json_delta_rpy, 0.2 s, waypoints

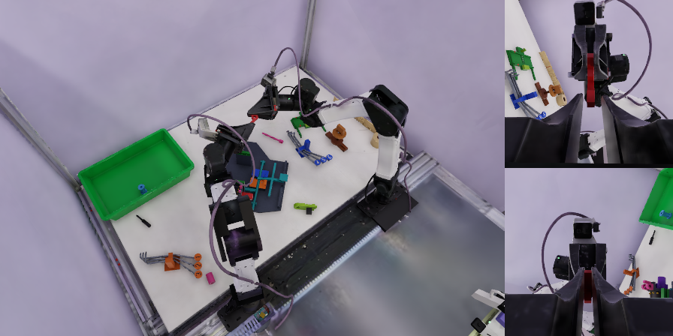R 423 -19 297, 47 87 17, 30 3 -95, 8. L 380 21 286, 50 -86 13, -30 -4 95, 24. Camera -167 411 1055, 45 -33 -83, -60 -80 0

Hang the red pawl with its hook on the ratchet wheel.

{"right": {"position": {"x": 0.0, "y": 0.0, "z": 0.2}, "rotation": {"roll": 0.1, "pitch": 0.1, "yaw": 0.0}, "grip": 0.00}, "left": {"grip": 0.00}}
